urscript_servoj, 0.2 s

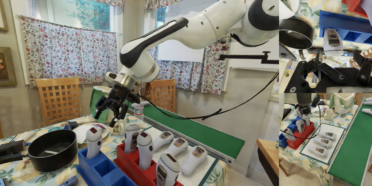R joints -11 55 16 -73 34 132 -103, 786 125 201, 18 61 -78, -98 19 -7, 84. Camera 456 521 471, 39 -88 -27, -91 -41 4
servoj([-0.1901, 0.9523, 0.2841, -1.2826, 0.5920, 2.3091, -1.7954])
rq_move(0)

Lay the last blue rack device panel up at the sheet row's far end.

servoj([-0.1913, 0.9683, 0.2865, -1.2603, 0.5835, 2.3023, -1.7852])
